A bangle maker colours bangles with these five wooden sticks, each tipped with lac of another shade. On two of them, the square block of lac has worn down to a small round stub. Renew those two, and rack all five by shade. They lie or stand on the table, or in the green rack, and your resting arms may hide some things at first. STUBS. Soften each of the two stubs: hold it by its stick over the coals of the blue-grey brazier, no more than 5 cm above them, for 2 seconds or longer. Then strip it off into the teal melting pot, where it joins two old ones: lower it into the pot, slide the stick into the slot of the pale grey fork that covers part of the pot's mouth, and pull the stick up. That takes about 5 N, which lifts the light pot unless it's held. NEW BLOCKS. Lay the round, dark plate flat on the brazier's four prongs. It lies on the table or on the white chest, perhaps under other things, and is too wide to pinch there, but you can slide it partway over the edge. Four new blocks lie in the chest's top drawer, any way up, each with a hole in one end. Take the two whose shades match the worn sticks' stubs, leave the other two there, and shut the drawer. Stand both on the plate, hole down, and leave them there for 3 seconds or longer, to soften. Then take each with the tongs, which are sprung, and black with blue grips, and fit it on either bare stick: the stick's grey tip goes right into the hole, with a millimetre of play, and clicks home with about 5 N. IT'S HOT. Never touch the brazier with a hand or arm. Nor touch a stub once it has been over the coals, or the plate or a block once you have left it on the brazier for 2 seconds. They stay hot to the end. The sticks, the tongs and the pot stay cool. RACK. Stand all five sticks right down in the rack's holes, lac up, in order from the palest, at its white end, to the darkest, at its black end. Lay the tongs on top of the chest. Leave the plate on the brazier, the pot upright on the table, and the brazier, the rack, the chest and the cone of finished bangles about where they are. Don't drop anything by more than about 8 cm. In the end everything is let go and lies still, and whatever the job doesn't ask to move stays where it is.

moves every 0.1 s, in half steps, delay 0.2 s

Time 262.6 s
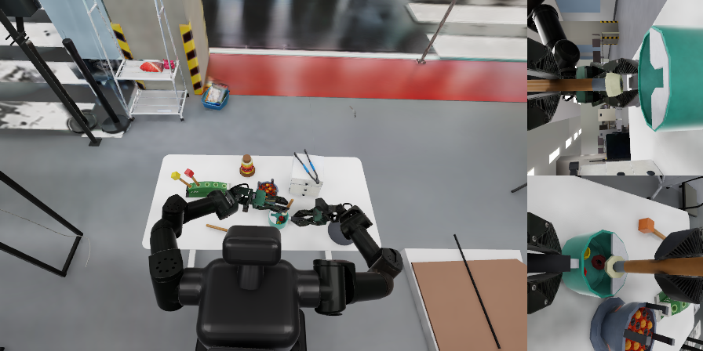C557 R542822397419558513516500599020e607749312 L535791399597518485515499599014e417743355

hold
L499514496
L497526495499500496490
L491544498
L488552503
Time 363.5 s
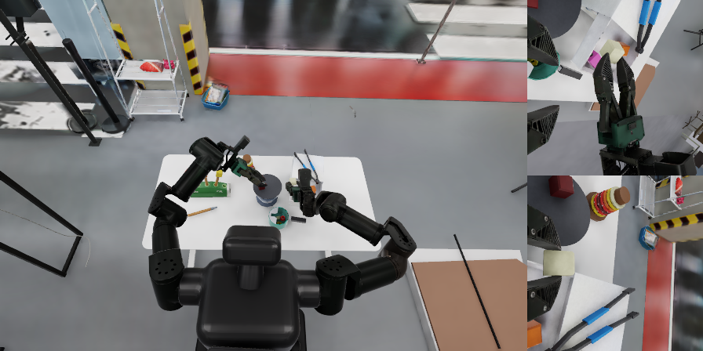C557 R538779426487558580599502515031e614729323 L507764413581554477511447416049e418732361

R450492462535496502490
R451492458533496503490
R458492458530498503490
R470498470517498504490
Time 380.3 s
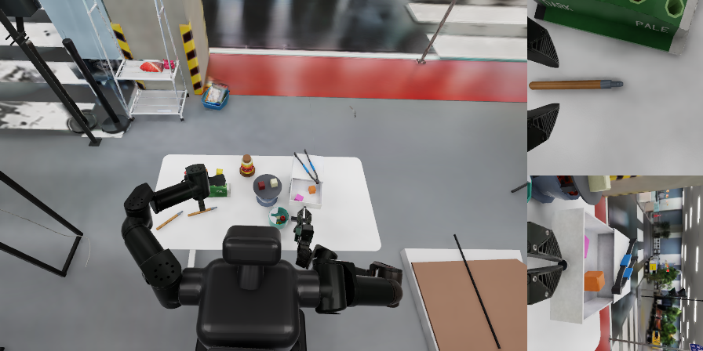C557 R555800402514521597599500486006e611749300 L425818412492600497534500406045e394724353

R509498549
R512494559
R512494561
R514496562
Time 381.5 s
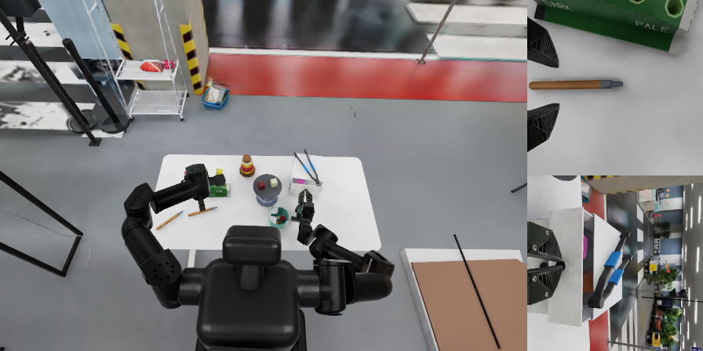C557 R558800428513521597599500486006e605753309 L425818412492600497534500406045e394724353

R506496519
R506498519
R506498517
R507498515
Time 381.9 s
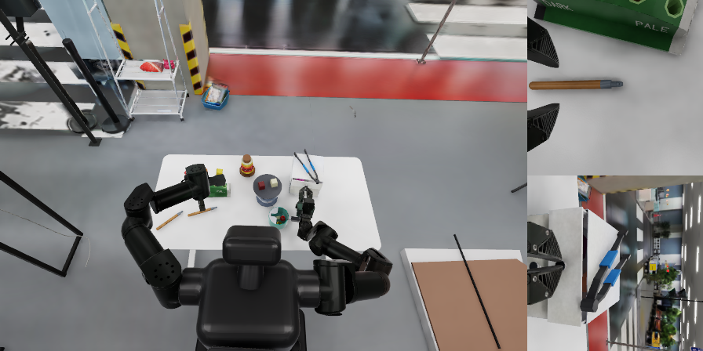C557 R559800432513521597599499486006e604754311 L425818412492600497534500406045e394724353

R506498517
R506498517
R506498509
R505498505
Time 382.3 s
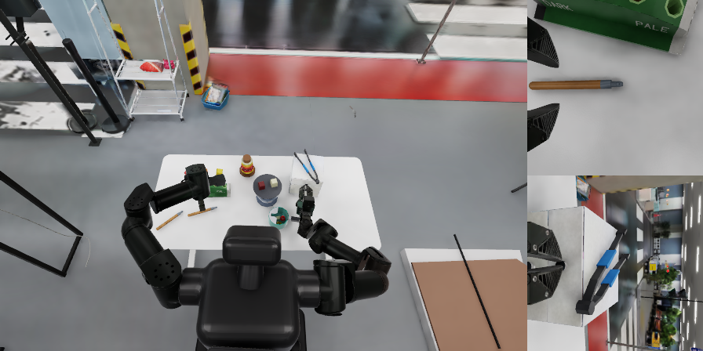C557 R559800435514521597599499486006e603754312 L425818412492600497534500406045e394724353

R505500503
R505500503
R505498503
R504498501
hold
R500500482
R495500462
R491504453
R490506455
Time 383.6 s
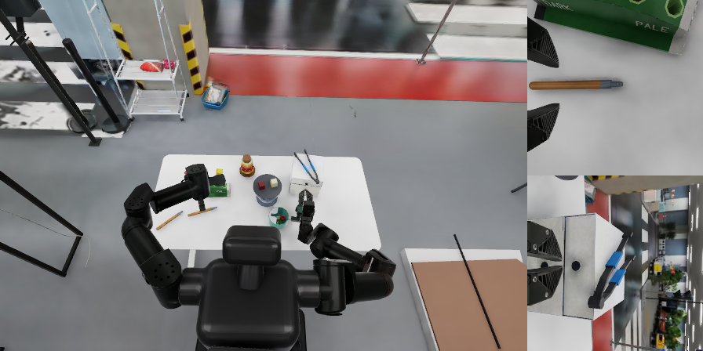C557 R558799428512525596599498488008e607751310 L425818412492600497534500406045e394724353

R483422543482476492525
R492430547480476492519
R512444551480478492525
R520452553480480494518
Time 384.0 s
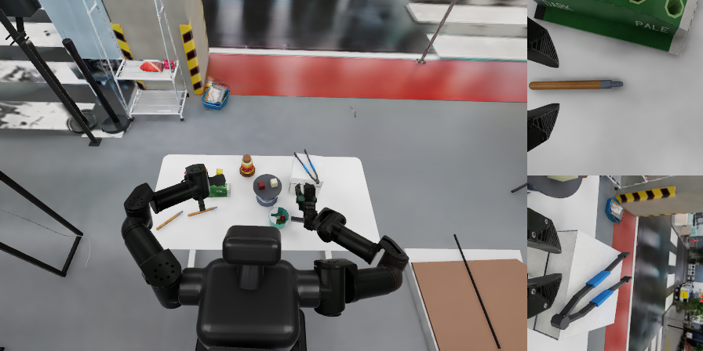C557 R554790433499542591600493505030e612740315 L425818412492600497534500406045e394724353

R536468551476482495522
R537472547477482497515
R528478534487492499510
R523480528489494498505e488492527
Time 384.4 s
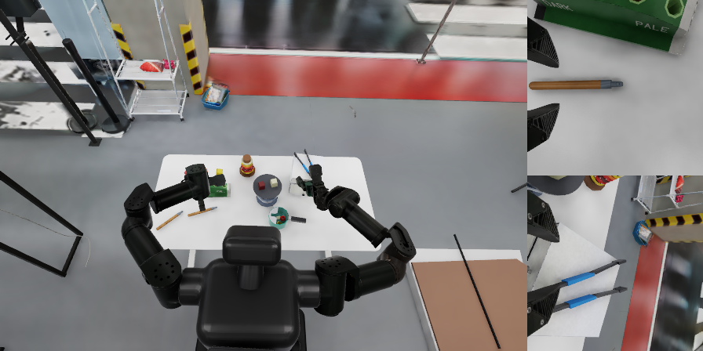C557 R557785442486558580597492523056e613731322 L425818412492600497534500406045e394724353

R514494517483490498500
R522484526485492499500
R514488517490494500500
R513492513489496498500
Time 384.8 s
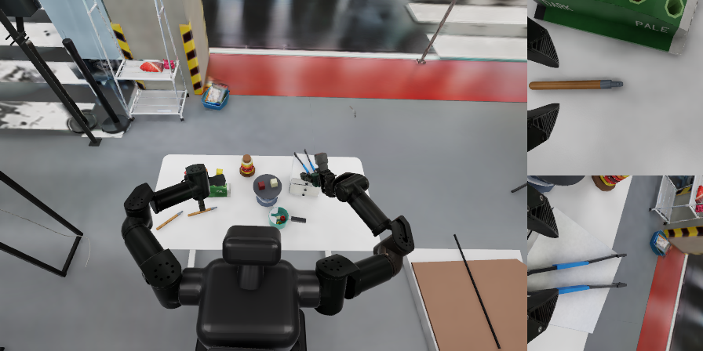C557 R561782446481567572595494530063e611728328 L425818412492600497534500406045e394724353

R510496510487496499500
R511492514490496500500
R511494512487496499500
R508498506491498498500
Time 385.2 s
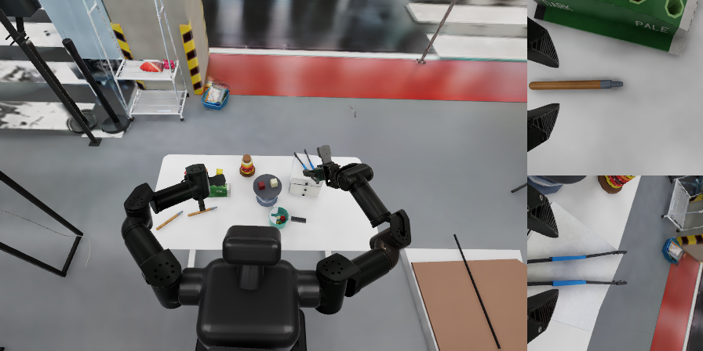C557 R564781449478573565594497534063e609725333 L425818412492600497534500406045e394724353

R504494509494498499500
R505502505487498499500
R503498505492500500500
R499496504
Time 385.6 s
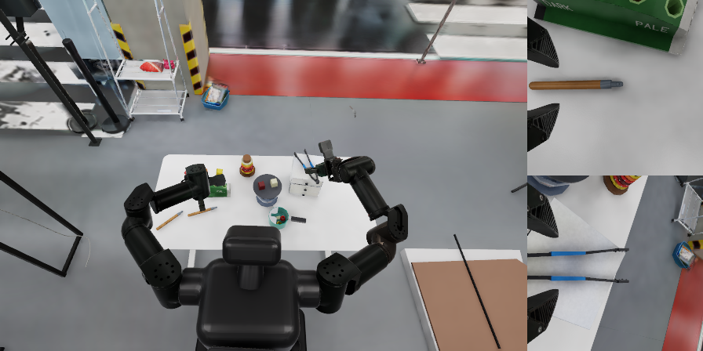C557 R565781450478578559593499536063e606723338 L425818412492600497534500406045e394724353

hold
R500504498
R500504498
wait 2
R498514509
R494526518
R491534523
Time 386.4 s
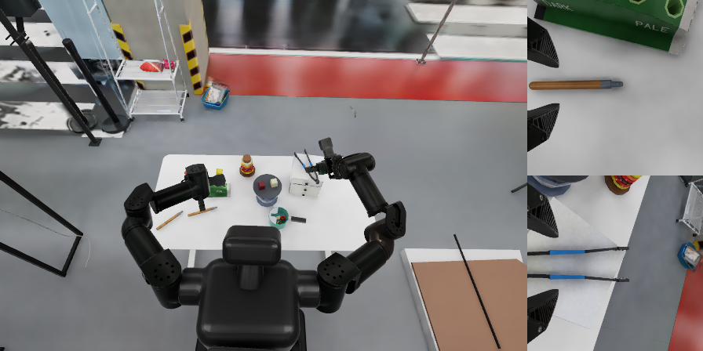C557 R566780451478579557593500536063e604722340 L425818412492600497534500406045e394724353

R491532523
R493526516
R495520513
R494518512
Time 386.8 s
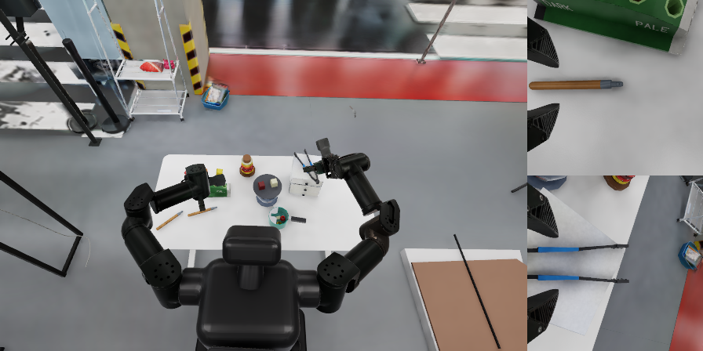C557 R564786455477579557593500536063e601723343 L425818412492600497534500406045e394724353

R494516510
R497510507
R499508506
R498510509
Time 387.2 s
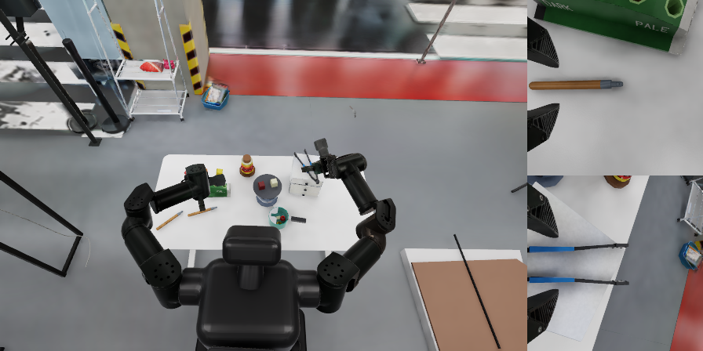C557 R563789457477579557593500536063e598724345 L425818412492600497534500406045e394724353

R496510509
R496512509
R497508507
R499502502500498500477
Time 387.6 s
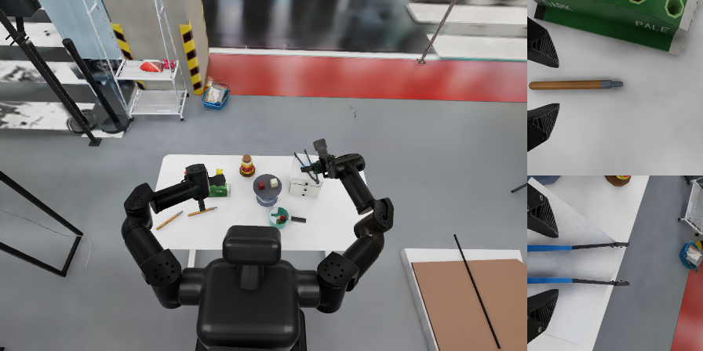C557 R563791459478579557593500536063e597725346 L425818412492600497534500406045e394724353

R500500500500498500477
R502498501502500500482
R503498503502500500493
hold
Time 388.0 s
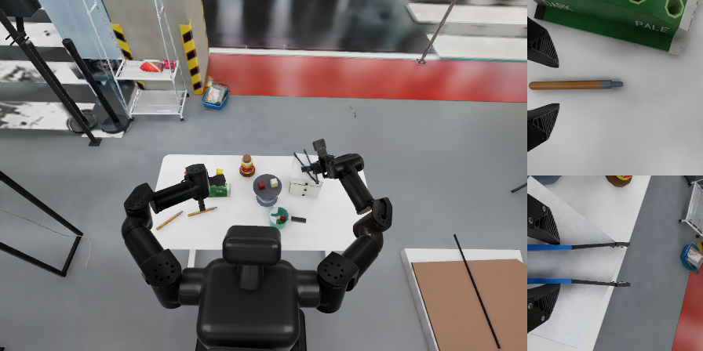C557 R562792459477579557593500537045e596725347 L425818412492600497534500406045e394724353

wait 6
R500482500 L498516500
R500466500 L496532501
R499446502 L495544497
R499438502 L495548497
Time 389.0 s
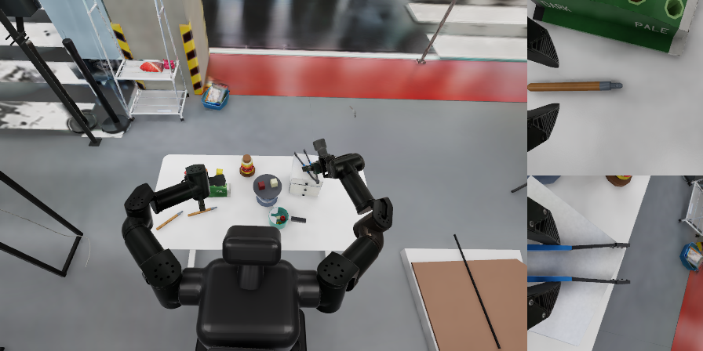C557 R562791459477579557593500537042e597724347 L425820412492600497534500406045e395725353

R495448503506490490500 L497544495
R488460503510480483500 L497536495
R479474497510472479500 L497532497
R479476499511470477500 L498532499
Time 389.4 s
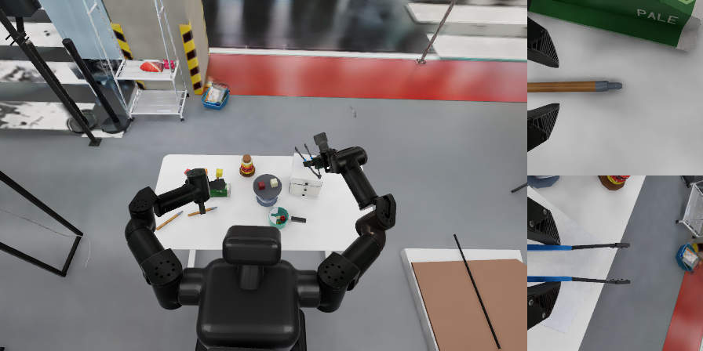C557 R562781460478578558591495541042e598720347 L424828412492600497534500406045e396729352

R477478497511472477500 L499520496500498500460
R476482493511472477500 L499508496500498500460
R472484494509470477500 L501502498500500500464
R472486494509472477500 L501502498500500500483
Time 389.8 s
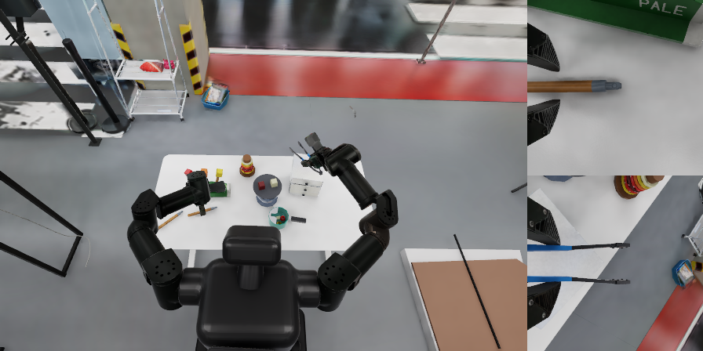C557 R558776459479577560579477558042e599717347 L423833412492600497534500406026e397731352

R472486494511472477500 L501502498500500500487
R471488490509470477500 L501502498500500500487
R471490490509472477500 L501502498500500500487
R471488490509472477500
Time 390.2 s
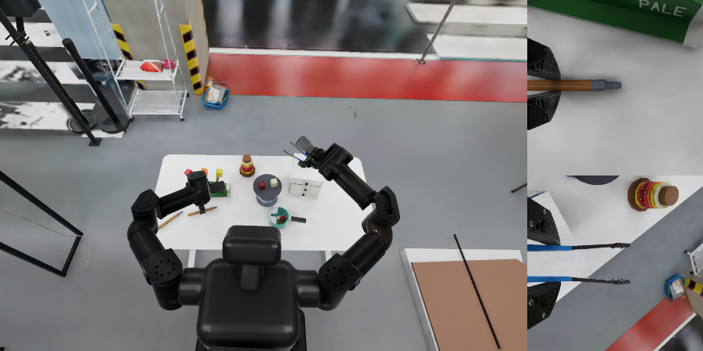C557 R553773458479577561560461570042e600714346 L423833412492600497534501406013e397732352

R469490489509470477500
R471490490511472477500e503494497
R471492488509472477500e503496497
R466492487507472478500
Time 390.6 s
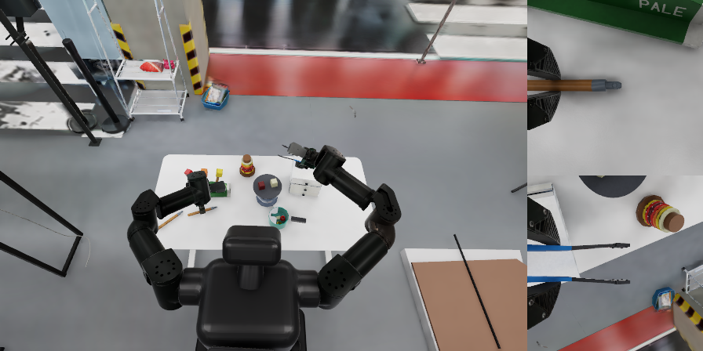C557 R547771457479575562537447576042e601711346 L423833412492600498534501406013e397732352

R468492487509472477500
R466490487511472477500
R468492485509472477500
R470490486509472477500
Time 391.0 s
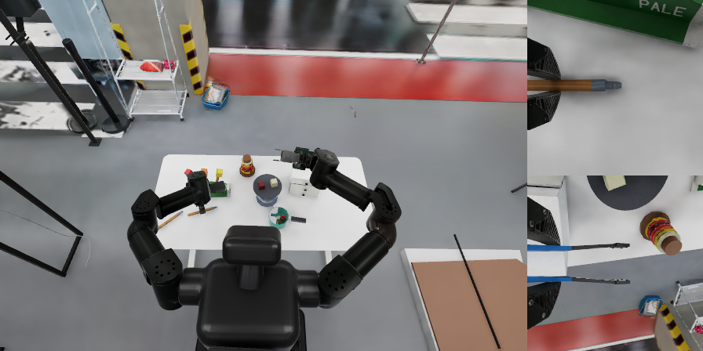C557 R541769455479575563511437577042e601709346 L423833412492600498534501406013e397732352

R470490486509472477500
R470492484509472475500
R468492485511474475500
R465490483511474477500
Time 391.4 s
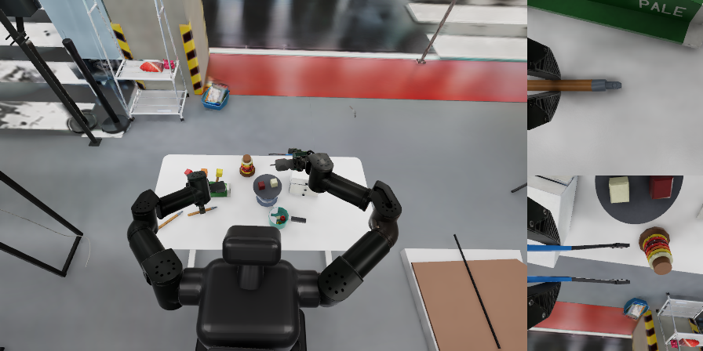C557 R535767453479574564484433572042e601705346 L423833412492600498534501406013e397732352

R465492481509472475500
R467492483509472475500
R465490483509474475500
R467490483511474475500
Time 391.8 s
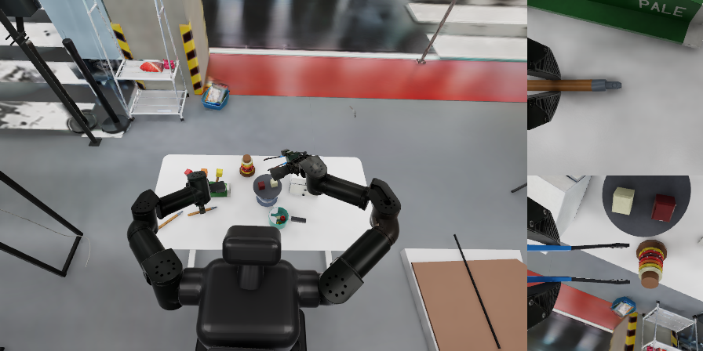C557 R529765450480572566459433561042e600702347 L423833412492600498534501406013e397732352

R465490483511472475500e495490503
R469494482509474475500e495492503
R467494483511476477500
R465492481511474475500
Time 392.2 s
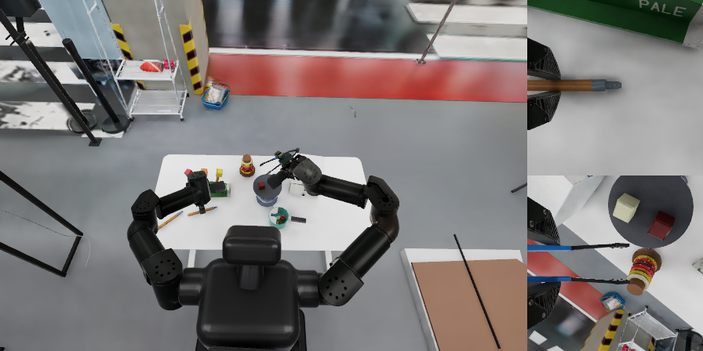C557 R523763447480571567436439546042e598698348 L423833412492600498534501406013e397732352

R466494479511474475500
R469492482511474475500
R469496481511474475500
R467494483513476475500
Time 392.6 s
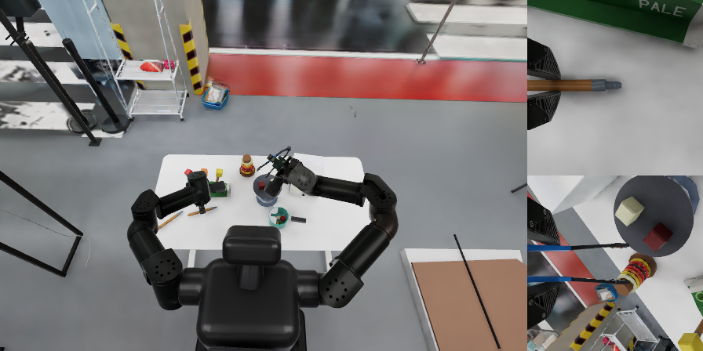C557 R516761443481569570419449528042e596695349 L423833412492600498534501406013e397732352

R469498481511476475500
R469498481511474475500
R472498484513476475500
R471502482513476475500
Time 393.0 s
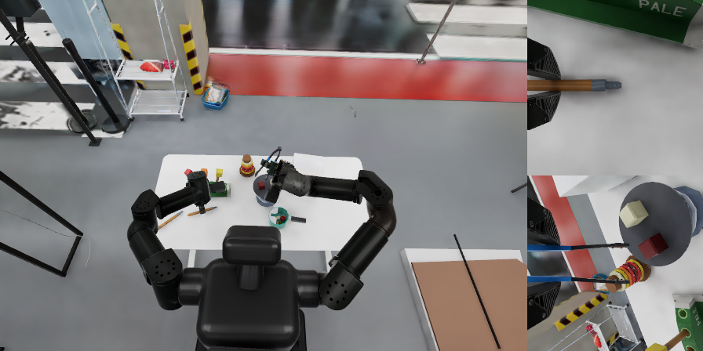C557 R510761440480567572407464508042e593691351 L423833412492600498534501406013e397732352

R473506482511476475500
R480506486509480477500
R485504489507486484500
R488506491505488487500e493502506
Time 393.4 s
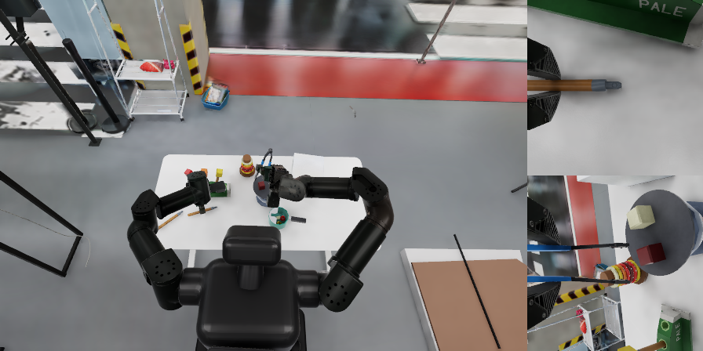C557 R505761437480564574402482490042e590687352 L423833412492600498534501406013e397732352

R488508491507488486500e493504506
R488512491505488487500
R490510492502492491500
R493506496503494493500
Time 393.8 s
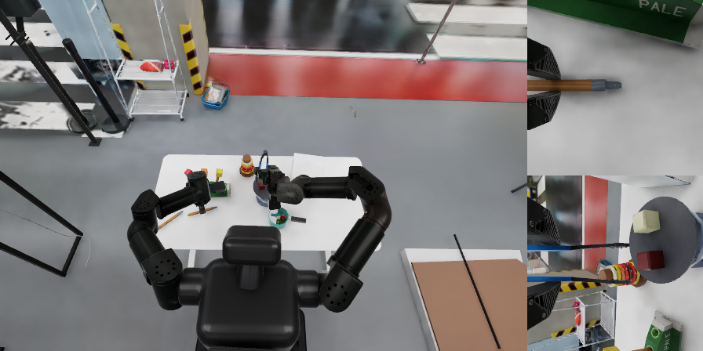C557 R503762436480562576402493480042e588686353 L423833412492600498534501406013e397732352

R493506497504492491500
R497506497503494493500
hold
hold
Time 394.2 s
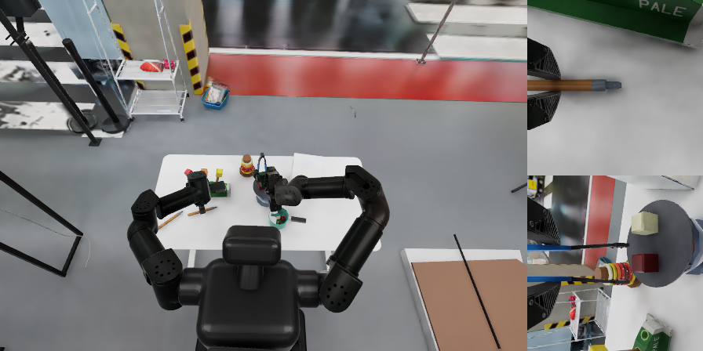C557 R502764435480562576403500475042e586686354 L423833412492600498534501406013e397732352

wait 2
R498514499500498502500 L500484498
R499528496503496503500 L500466498
R503538493 L497446505
R503538493 L498440509
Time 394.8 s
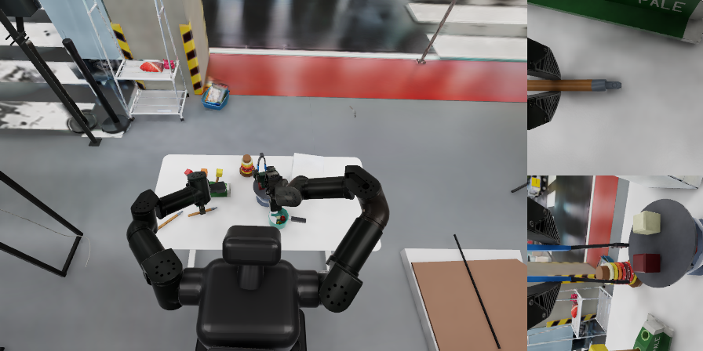C557 R501765435479560577404500473042e586686354 L424832411492600497534500406013e396731352

R499532496 L509454514506498488490
R500534498 L519470520511498477490
R500534498 L524480523514496470490
R500532498 L534482523515496468490
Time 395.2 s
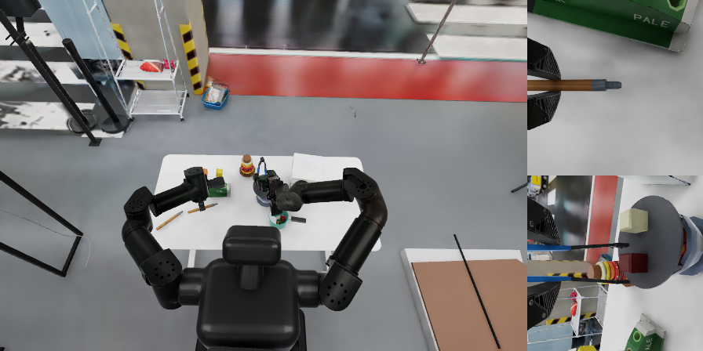C557 R502771434478560577404499473042e586690355 L426823412498600499534500406013e393727350

R500520498498500500460 L538482524517494467490
R500510500498500500460 L540484522517494467490
R498504500500500500467 L540486522517496467490
R500504500500500500467 L539486520517496467490
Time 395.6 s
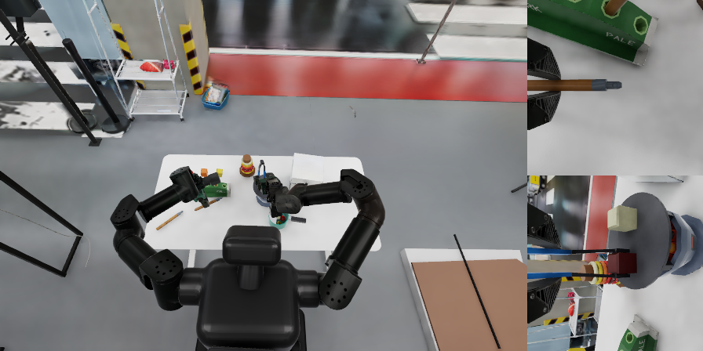C557 R502775434478560577404499473033e585693356 L434820417521597510537502407013e385729343

R500504500500500500467 L539486518518494469490
L541486517516492470490
L544486514516494470490
L542486515518494469490
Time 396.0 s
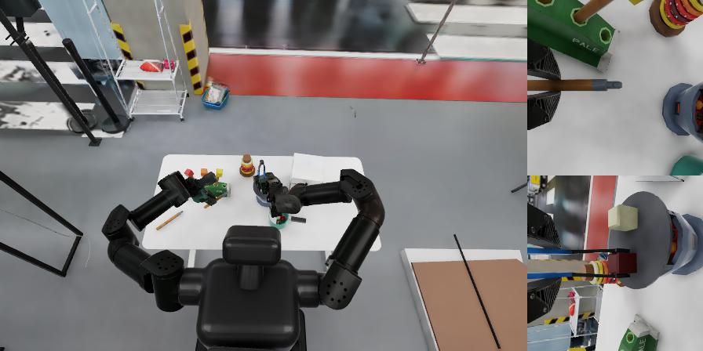C557 R502775435478560577404499473033e585693356 L444817420543588523540504409013e381733335

L542488511518492469490
L541490509516492470490
L543490507516492472490
L541492509518490471490
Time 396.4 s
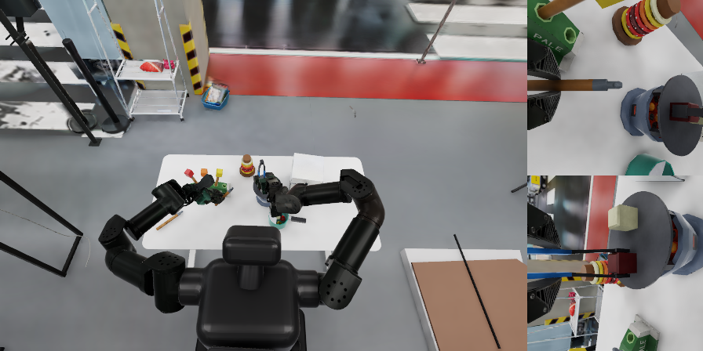C557 R502776435478560577404499473033e585693356 L454813423560572536546506411013e378738329

L542492505516490470490
L541494501514490470490
L543492500516488472490
L543494498516488472490e524552470
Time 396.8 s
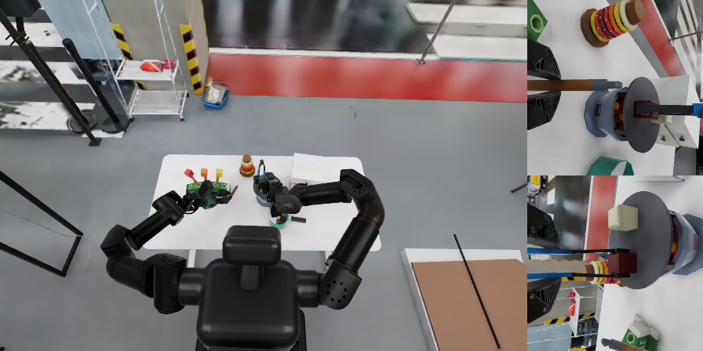C557 R502776435478560577404499473033e585693356 L464810425571551548553506415013e379744323

L542494494514490472490e528554471
L534494494513488475490
L524496497508492482490
L518498496507494486490
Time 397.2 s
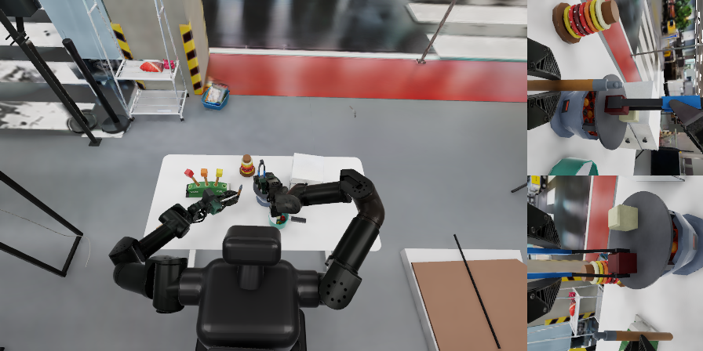C557 R502776435478560577404499473033e585693356 L474807424575529559560505420013e383753318

L515492501507494488490
L514496499506494490490
L511496502506494490490
L508498500504496493490
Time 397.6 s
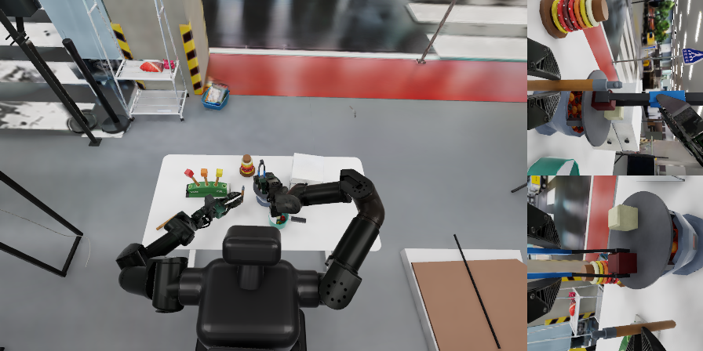C557 R502776435478560577404499473033e585693356 L478806423575518563564502423013e387759316

L508498500503496493490
L508494500504496493490
L508496500504496493490
hold
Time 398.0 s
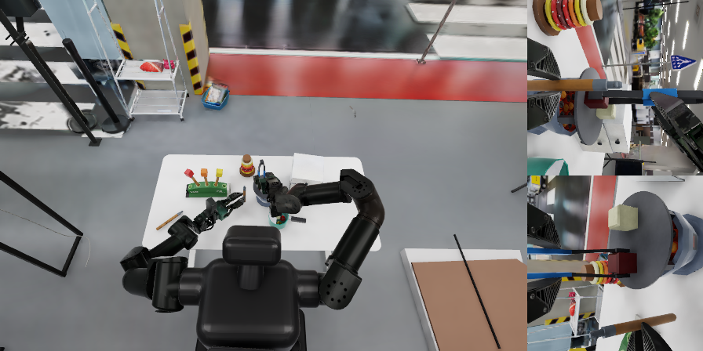C557 R502776435478560577404499473033e585693356 L481804423574511566566501425013e390762315

L497500505
L495498505
L497498505
L497498505
